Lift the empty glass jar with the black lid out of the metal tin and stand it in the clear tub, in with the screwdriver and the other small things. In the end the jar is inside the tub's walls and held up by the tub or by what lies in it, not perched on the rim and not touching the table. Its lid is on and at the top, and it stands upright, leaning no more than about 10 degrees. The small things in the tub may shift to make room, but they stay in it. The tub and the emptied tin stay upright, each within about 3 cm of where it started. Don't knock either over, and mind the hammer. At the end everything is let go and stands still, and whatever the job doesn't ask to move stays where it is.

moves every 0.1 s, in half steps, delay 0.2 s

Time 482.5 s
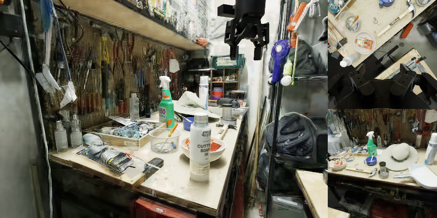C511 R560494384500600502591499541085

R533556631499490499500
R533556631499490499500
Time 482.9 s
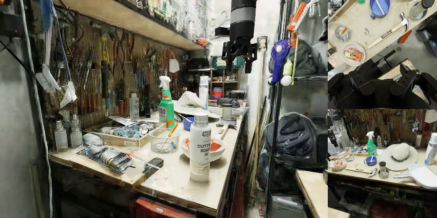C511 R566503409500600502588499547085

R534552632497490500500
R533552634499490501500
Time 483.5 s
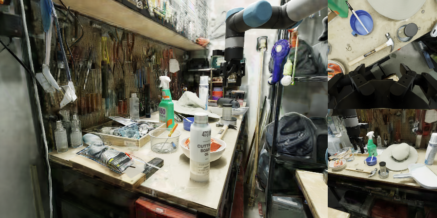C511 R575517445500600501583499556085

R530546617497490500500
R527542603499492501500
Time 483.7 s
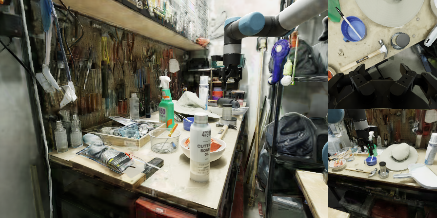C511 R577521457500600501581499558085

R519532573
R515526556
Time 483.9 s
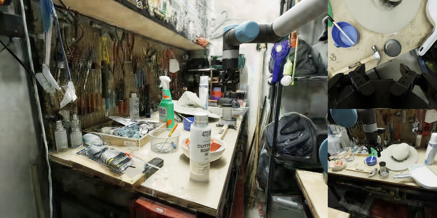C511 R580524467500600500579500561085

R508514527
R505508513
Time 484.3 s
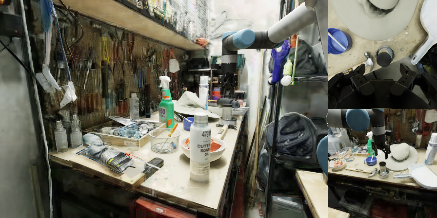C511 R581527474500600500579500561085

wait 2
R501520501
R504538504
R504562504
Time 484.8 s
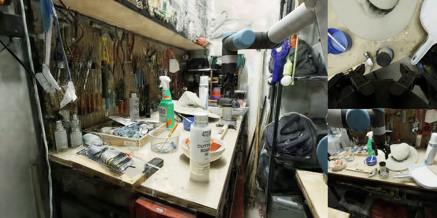C511 R582528474500600500579500561085

R503574503
R501572499
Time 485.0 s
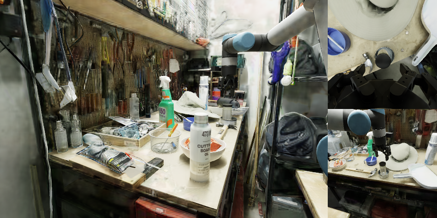C511 R582533475500600500579500561085

R501560499
R500542497
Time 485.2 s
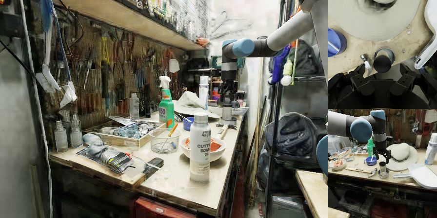C511 R582539475500600500579500561085

R500530497
R500516497
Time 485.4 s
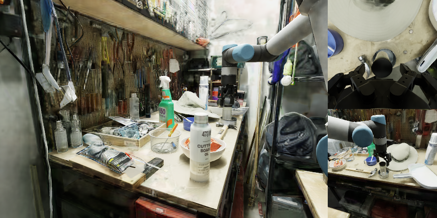C511 R582543475500600500579500561085

R500510497
R500506497
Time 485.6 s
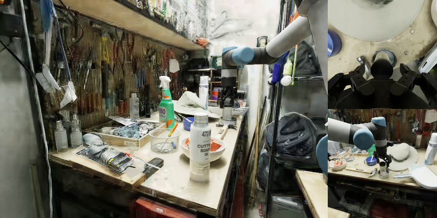C511 R582545475500600500579500561085

R500504497
hold
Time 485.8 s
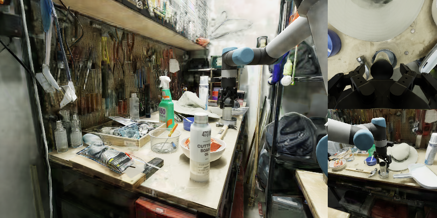C511 R582545475500600500579500561085

hold
hold
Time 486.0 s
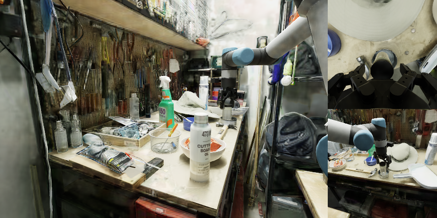C511 R582545475500600500579500561085

R500502500500498500460
R500502500500498500460
R500500500500500500460
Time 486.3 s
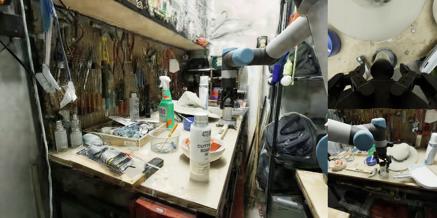C511 R582545475500600500579500561083

R500500500500500500460
R500500500500500500460
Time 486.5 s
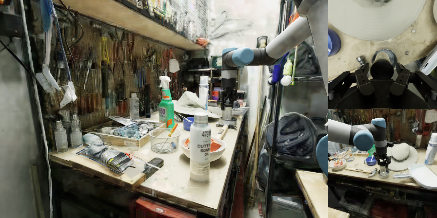C511 R582546475500600500579500562051

R500500500500500500460
R500500500500500500460
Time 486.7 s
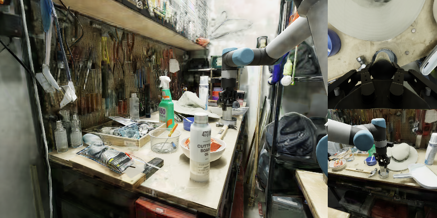C511 R582546475500600500579500562045

R500486500500500500460
R500472500
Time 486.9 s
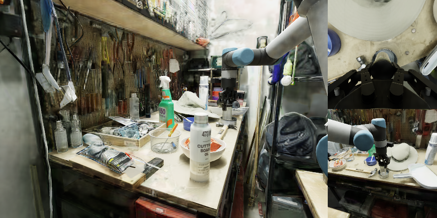C511 R582546475500600500579500561045

R500446500
R499426501
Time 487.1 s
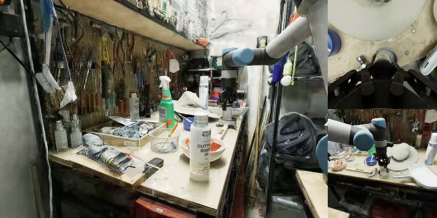C511 R582544475500600500579501562045

R496398499
R493384496
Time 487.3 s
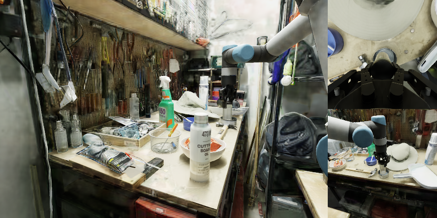C511 R582539475500600499579501562045

R463392473
R434414451501498499490
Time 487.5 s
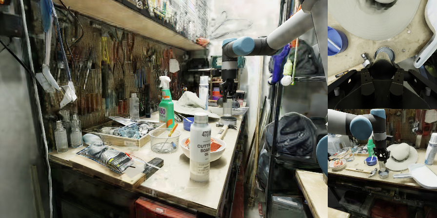C511 R582529474500600499579501562045

R406450427501496499490
R401472422
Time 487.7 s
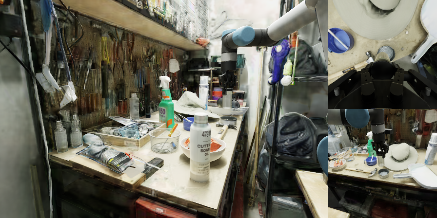C511 R577522470500600499579501562045

R396490418503496500490
R396492418
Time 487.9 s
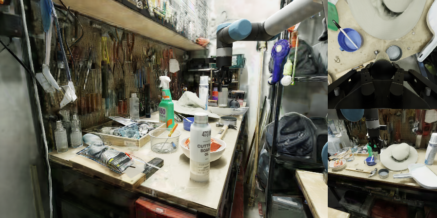C511 R568520463500600499578500563045

R396496418501496501490
R396496418
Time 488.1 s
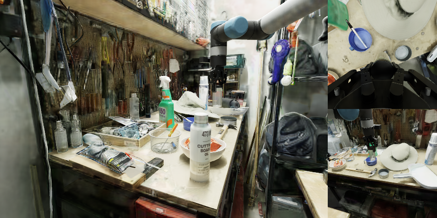C511 R559519456500600500577500564045

R396496418501496501490
R395496416
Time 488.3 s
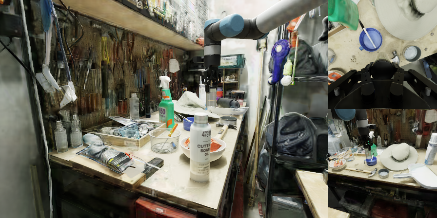C511 R549520449500600499577501564045

R396498415501496499490
R396500415501496499490
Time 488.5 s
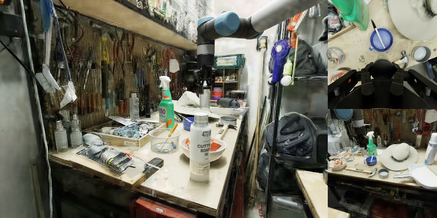C511 R540520441500600500576501565045

R398502416
R396502418501496501490
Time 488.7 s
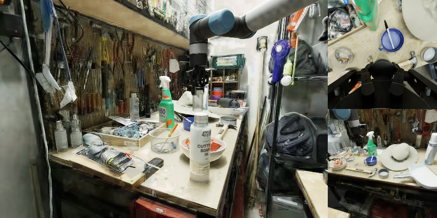C511 R531520433500600500575500566045

R396504418
R395504419501496501490
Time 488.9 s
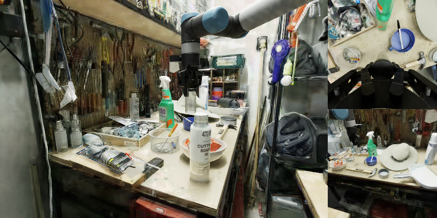C511 R521521426500600500575500566045

R401504425
R405504429
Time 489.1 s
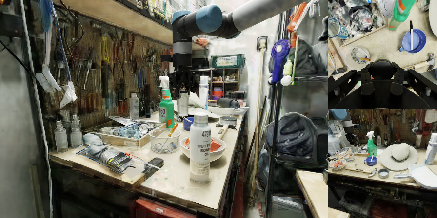C511 R512521418500600500574500567045

R422502440
R432502449
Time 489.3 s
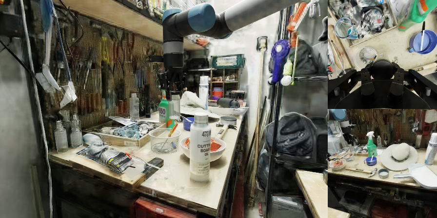C511 R504522411500600500574500568045

R452500466
R463498475
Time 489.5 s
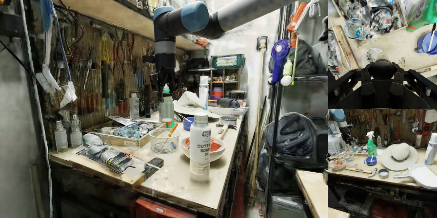C511 R498523406500600500574500568045

R483496489
R490496496
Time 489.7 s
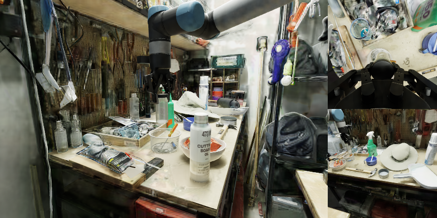C511 R494523404500600500574500568045

R497496500
R497496500
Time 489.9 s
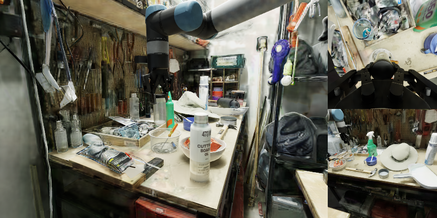C511 R494523403500600500574500568045

R497496500
R497496500
R497496500
R499496501
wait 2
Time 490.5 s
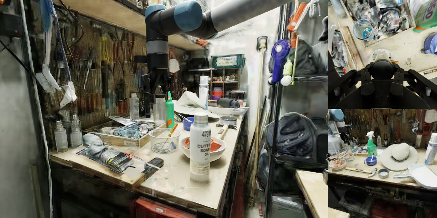C511 R493523403500600500574500568045

hold
R500512494
R500524492
R501542490
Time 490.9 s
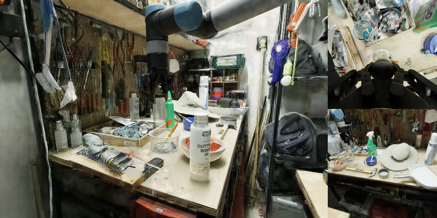C511 R493523403500600500574500568045

R501552493
R501564496
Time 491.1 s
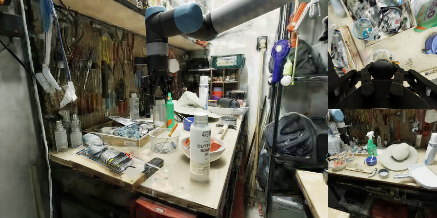C511 R493526403499600501574500568045

R503570497
R503566497
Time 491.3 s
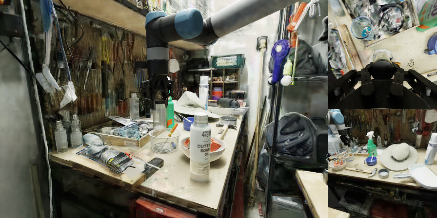C511 R493531402499600501574500568045

R503562497
R501550499
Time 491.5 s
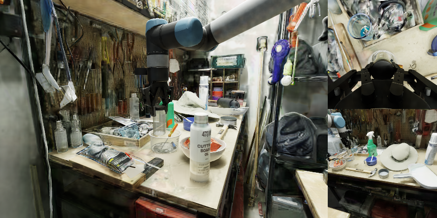C511 R493537402499600501574500568045

R501544499
R503530497
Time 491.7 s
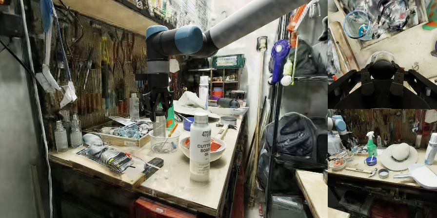C511 R493541402499600501574500568045

R503522497
R503514497
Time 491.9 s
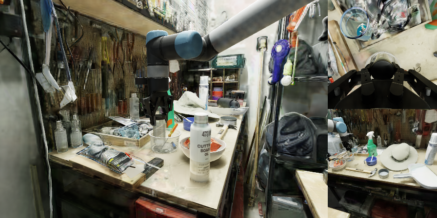C511 R493544402499600501574500568045

R503510497
R503508497
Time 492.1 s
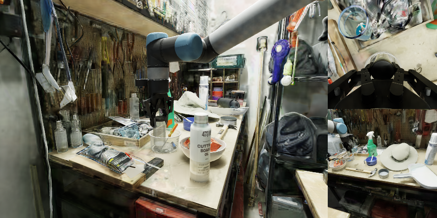C511 R493544402499600501574500568045

R503506497
R503506497
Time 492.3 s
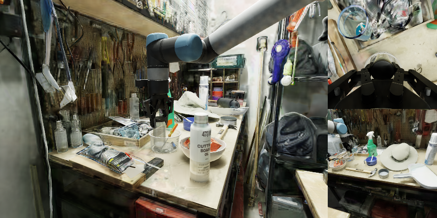C511 R493545402499600501574500568045

R503506497
R501504499
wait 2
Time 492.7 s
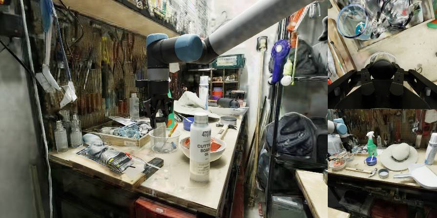C511 R493545402500600500574500568045

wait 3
R501502499499498499531
R501502499499498499531
R501500499499500499531
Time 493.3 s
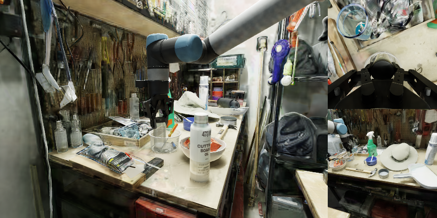C511 R493545402500600500573500568045

R500498500500500500523
R500490500500500500510
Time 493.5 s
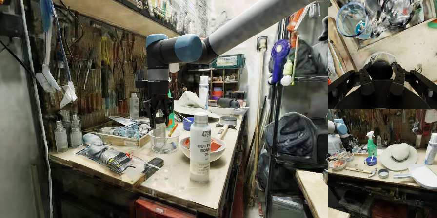C511 R493545402500600500573500568066

R499482501
R499460501
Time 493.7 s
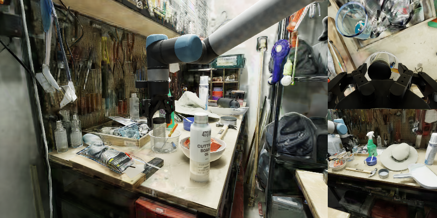C511 R493545402500600500573500568076

R499440501
R497414503
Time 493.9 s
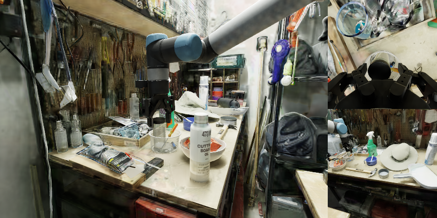C511 R494544402501600499573500568076

R497402503
R497400503
